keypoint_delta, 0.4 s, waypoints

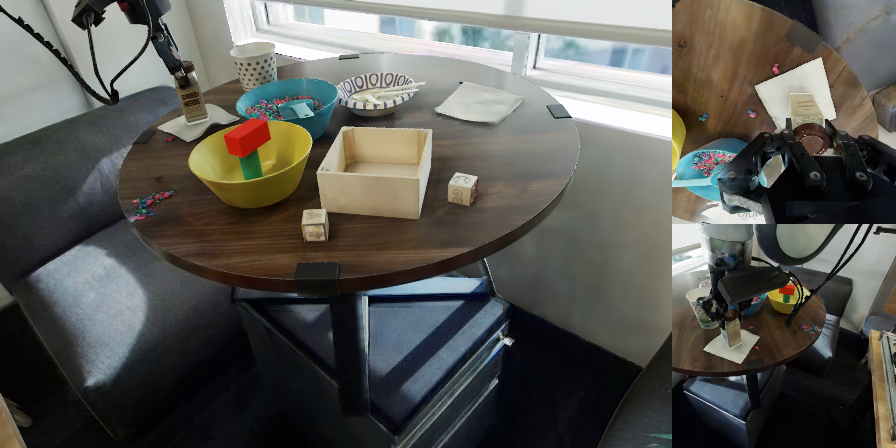R -313 281 840, 16 99 6, -36 0 93, 44. Camera 371, -6 61 79, 99 11 0

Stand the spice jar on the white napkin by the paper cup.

R500502500508500479492501520
